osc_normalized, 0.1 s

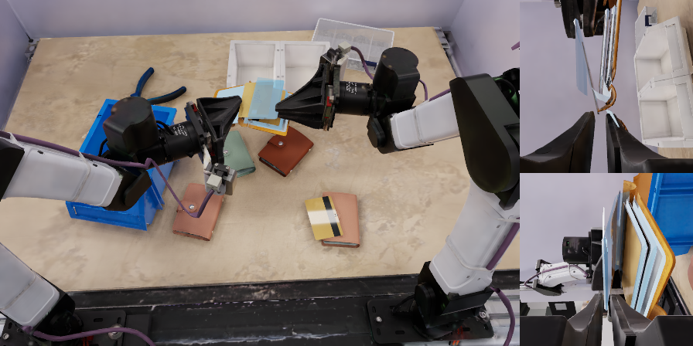R 322 -73 201, 17 99 -1, -2 0 -100, 6. L 337 9 188, 39 -92 -6, -5 5 -100, 9. Camera -119 -15 702, 53 -2 -85, -4 -100 0

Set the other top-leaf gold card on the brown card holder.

[0.001, 0.004, 0.002, 0.000, 0.000, 0.000, 1.00, 0.002, 0.003, 0.001, 0.000, 0.000, 0.000, 0.76]
